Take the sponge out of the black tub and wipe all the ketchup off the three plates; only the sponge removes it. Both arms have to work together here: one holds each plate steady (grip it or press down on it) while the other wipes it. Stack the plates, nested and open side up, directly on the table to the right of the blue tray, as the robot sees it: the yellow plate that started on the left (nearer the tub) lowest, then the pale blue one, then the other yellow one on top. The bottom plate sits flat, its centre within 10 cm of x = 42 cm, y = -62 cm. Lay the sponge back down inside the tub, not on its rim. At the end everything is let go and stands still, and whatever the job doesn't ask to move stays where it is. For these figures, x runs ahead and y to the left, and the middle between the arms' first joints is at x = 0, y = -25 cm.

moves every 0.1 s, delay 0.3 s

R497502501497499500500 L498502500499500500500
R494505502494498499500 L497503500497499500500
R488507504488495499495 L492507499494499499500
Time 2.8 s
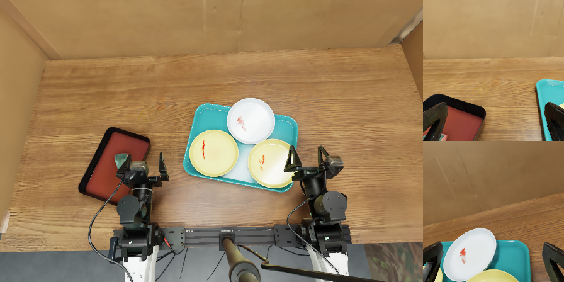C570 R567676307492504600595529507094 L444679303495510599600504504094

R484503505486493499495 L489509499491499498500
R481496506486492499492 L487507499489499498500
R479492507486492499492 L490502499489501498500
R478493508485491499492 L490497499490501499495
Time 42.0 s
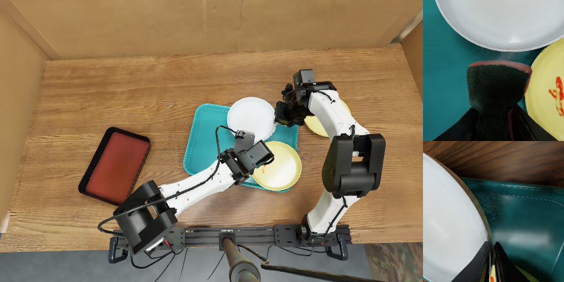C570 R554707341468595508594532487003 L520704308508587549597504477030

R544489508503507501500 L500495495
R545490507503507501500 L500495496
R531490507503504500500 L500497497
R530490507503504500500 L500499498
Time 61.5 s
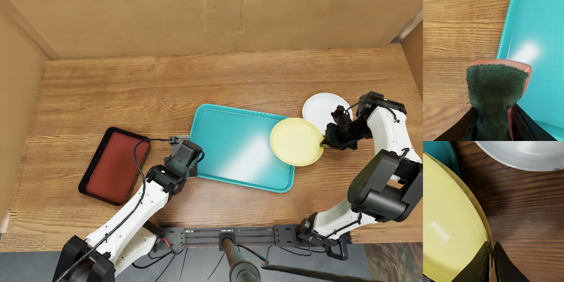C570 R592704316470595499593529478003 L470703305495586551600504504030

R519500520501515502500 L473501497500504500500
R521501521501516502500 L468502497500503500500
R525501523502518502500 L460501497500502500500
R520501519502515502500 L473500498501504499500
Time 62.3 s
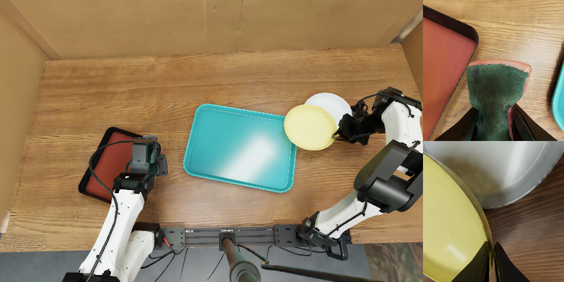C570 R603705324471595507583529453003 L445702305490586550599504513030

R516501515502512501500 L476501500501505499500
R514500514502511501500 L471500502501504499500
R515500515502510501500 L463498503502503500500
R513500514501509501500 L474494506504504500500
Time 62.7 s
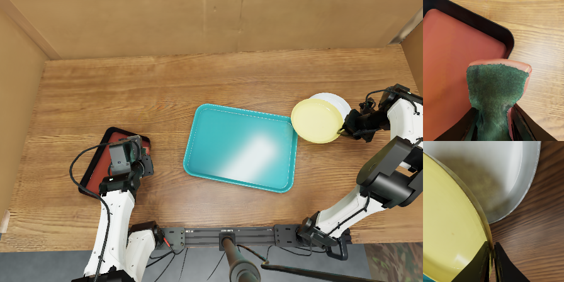C570 R609705328472595511577529443003 L433702304488586549598504517030

R509500511501506501500 L474489510506505501500
R506500509501504501500 L472487511507504500500
R505500508502503501500 L470487511506503501500
R505500508502503501500 L475488511506504501500
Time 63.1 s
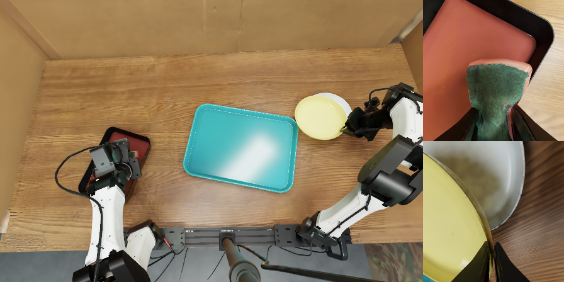C570 R611705330473595513573529438003 L423705302488588546598503520030

R505500507502503501500 L479488511506504501500
R504501506501502501500 L486488509506504501500
R503500504 L488488509506504501500
R501500503 L488488509506503501500
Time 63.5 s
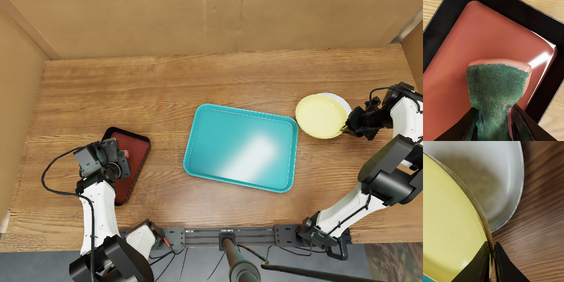C570 R612705331473595514572529437003 L414705302487588546598503522030

L486488510506502501500
L486488509506502501500
L486488509506502502500
L487489509505502502500
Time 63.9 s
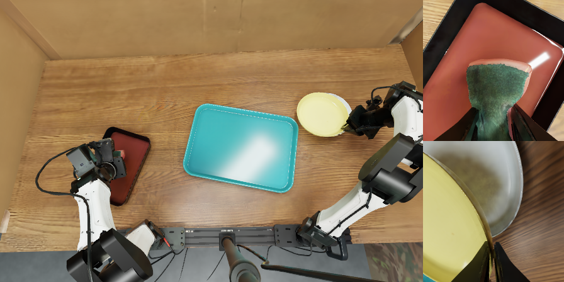C570 R613705332473595515570530436003 L411705302488588546598502522030

L488489509505502501500
L491489508505502501500
L493489508506503501500
L495489508506503501500
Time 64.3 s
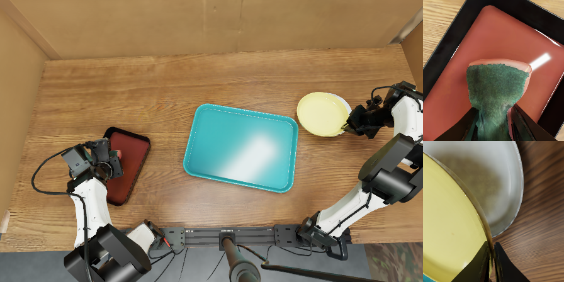C570 R613705333473595515570530436003 L408705303487588547597502522030

L495489508505503501500
L495489508505502501500
L495489508505502501500
L496492506504502501500
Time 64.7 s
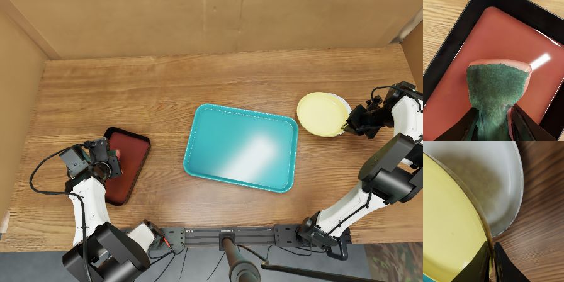C570 R613705333473595515570530436003 L407704303488587547598502522030

L498495504503501501500
L499497502
L500498500
hold
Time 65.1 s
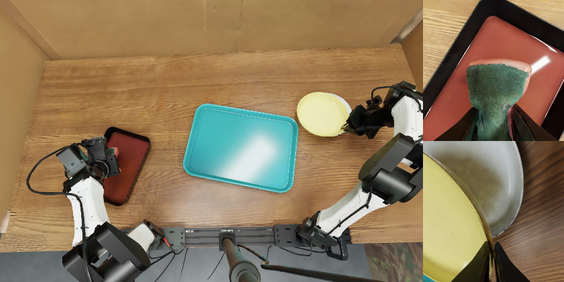C570 R613705333473595515570530436003 L406702304488586550598502521030

hold
R506501503 L499506500
R512502506501500500500 L499513500
R522505512 L501529497500500499500
R529507514502500500500 L505547491498500497500
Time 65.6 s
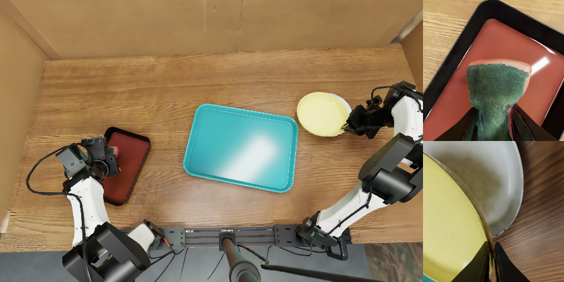C570 R613705333473595515570530436003 L406702305487585551598502520030

R524514513 L509555487495500495500
R515520507 L511551487494501495500
R504519503 L511540489495501496500
R501516503502497500500 L511533489495500496500
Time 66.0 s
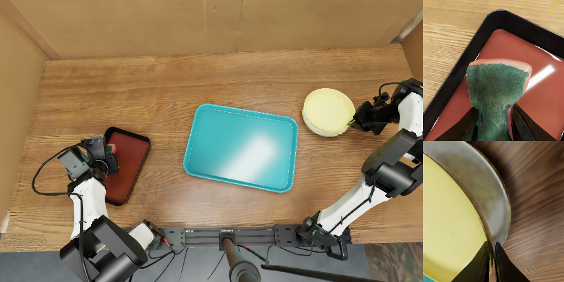C570 R621707337474595517569531435003 L403707308484581556598505521030

R499509501 L510525488496500496500
R497507498 L510519489496500496500
R496508496 L510516489496500496500
R496507496 L509515490496500496500
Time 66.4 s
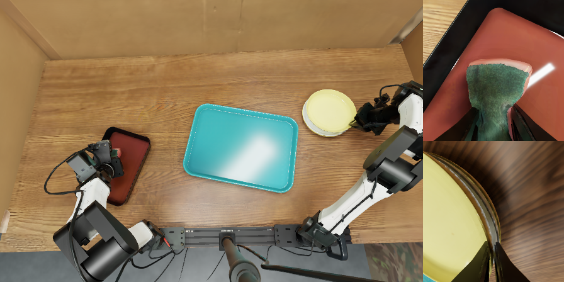C570 R624712339474595518569531435003 L403716307485582556598505520030

R496508496 L509515490496500496500
R496508496 L509514490496500497500
R496507496499499501520 L507511492497500497531
R497504496499499501520 L505508494498500498531
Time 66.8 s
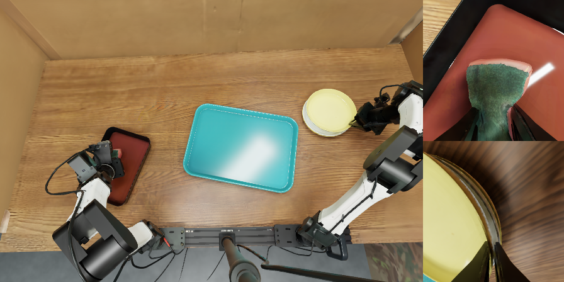C570 R624712339474595518570532436003 L404717307485582555598504520030

R499502498499500500512 L503505497498500499516
L502502498
hold
hold
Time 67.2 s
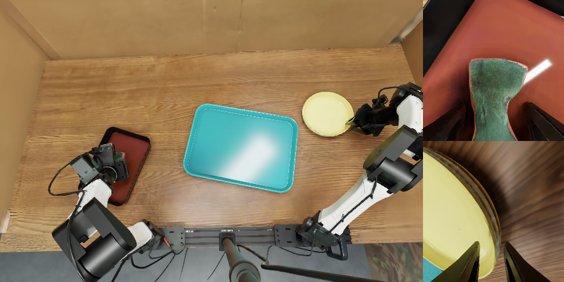C570 R623713339472594518570533436022 L405720305487584553598502520060

R501490498 L500492500
R503479497 L500484500
R509462495 L498466501
R518446496503500497500 L493448506504500504500
R522451498505500496500 L489443507506500506500
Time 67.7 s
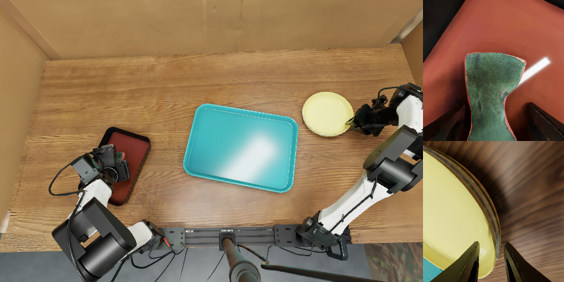C570 R622714338471594517570532436023 L407720303489585551598500520060

R520463499505499495500 L489449506506499506500
R514474499504499496500 L492460502505499504500
R510479500504498496500 L493466502504500503500
R509481500503499497500 L493469503504500504500
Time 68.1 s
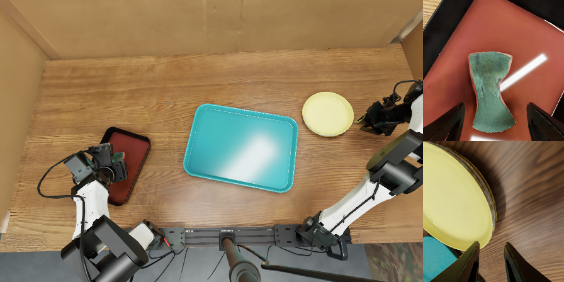C570 R626703334470594515568532434023 L408710301490586549598500520060

R508482500503499497500 L493473505505501504500
R507484502503499497500 L493475505505500504500
R505488502503499497500 L494476504504500503500
R504488503503499497500 L495476504504500503500
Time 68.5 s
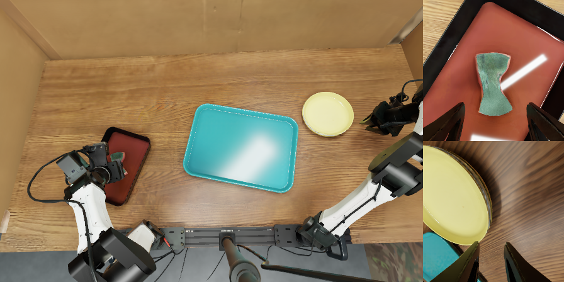C570 R628700333470594515569532435023 L408703300490586549598500521060

R503489503502499497500 L494475505505501503500
R503489503502500498500 L494475504505501503500
R504488503502500497500 L494477505504501503500
R503490502502500498500 L494480506504500504500
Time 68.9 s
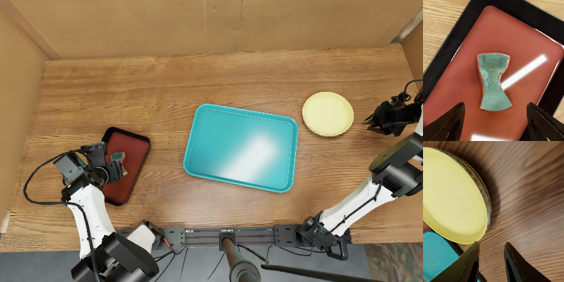C570 R629699333471594516569532435023 L408701299489586549598500521060

R502493501 L494482506504500504500
R501495500 L495484506504500503500
R501495500 L495484506504500503500
R501496500 L495485506504500503500
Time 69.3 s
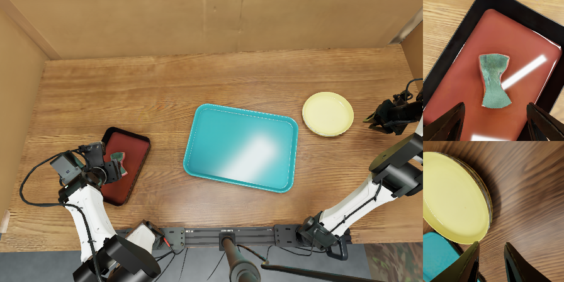C570 R630698334472594517570532436023 L408699299490586550598500521060

R501496500 L496487504503500503500
R501497500 L498492502
R500497500 L499497501
R500498500
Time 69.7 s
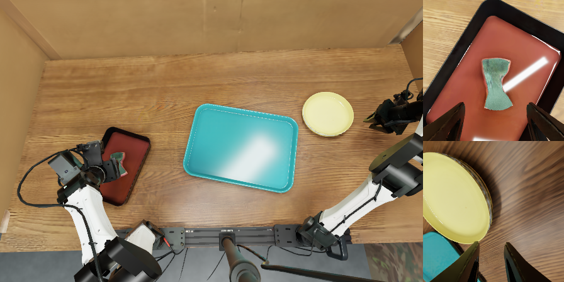C570 R630697334472594517570532436023 L407696299488585552598502521060

R500498500
R500498500
R500498500
R500498500
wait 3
